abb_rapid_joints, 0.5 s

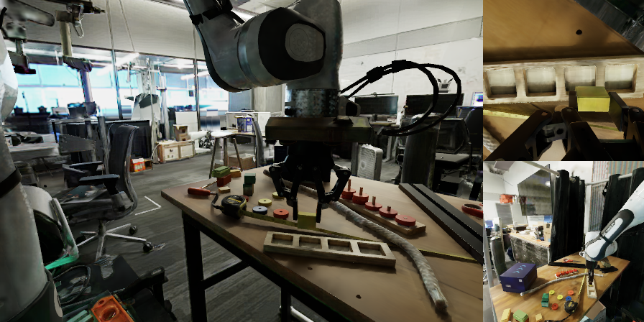R joints -7 -4 0 -150 0 146 -39, 426 -49 66, -2 -2 -100, -54 84 -1, 31. Camera 62 -300 259, 63 75 -21, 76 -65 -2
MoveAbsJ [-6.9,-3.5,0.5,-150.1,0.2,145.9,-38.9], vmax, fine, tool0;
g_MoveTo 30.7;

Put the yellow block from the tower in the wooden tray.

MoveAbsJ [-7.2,-1.2,-0.6,-150.6,2.3,149.2,-45.4], vmax, fine, tool0;
g_MoveTo 0.0;
